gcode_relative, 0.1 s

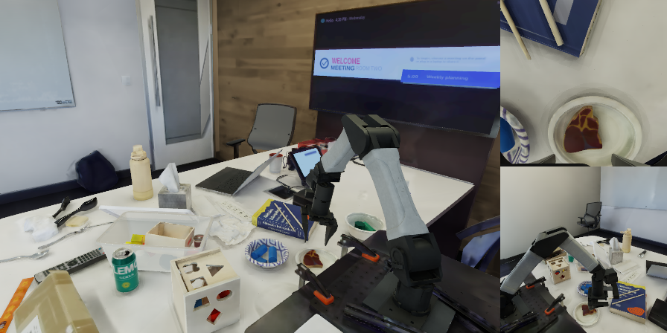R 340 -176 80, 9 3 -100, -75 -65 -9, 65. Camera -100 571 642, 67 -65 -34, -69 -72 3

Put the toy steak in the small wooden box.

G91 G1 X-0.3 Y0.2 Z-0.8 A0.0 B0.0 C0.0 S66.7
